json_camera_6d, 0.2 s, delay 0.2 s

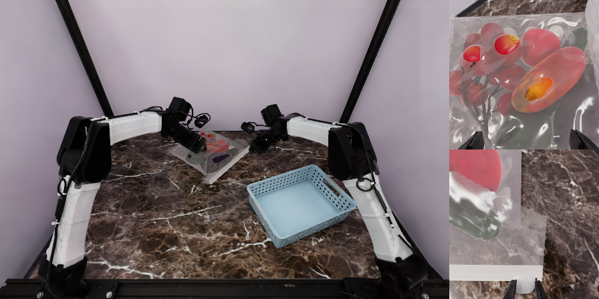R 119 -2 939, -46 37 81, 64 -49 59, 16. L -111 -18 879, 39 33 86, 76 41 -50, 72. Camera 658, -1 -77 -64
{"right": {"position": [0.119, -0.002, 0.939], "rotation": [-0.613, -0.790, 0.008, 0.641, -0.491, 0.590], "gripper": 0.016}, "left": {"position": [-0.111, -0.018, 0.879], "rotation": [0.518, -0.850, 0.092, 0.762, 0.411, -0.500], "gripper": 0.072}}

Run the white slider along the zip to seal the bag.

{"right": {"position": [0.120, -0.004, 0.937], "rotation": [-0.593, -0.805, 0.018, 0.667, -0.478, 0.571], "gripper": 0.040}, "left": {"position": [-0.121, 0.010, 0.883], "rotation": [0.542, -0.821, 0.182, 0.770, 0.397, -0.500], "gripper": 0.072}}
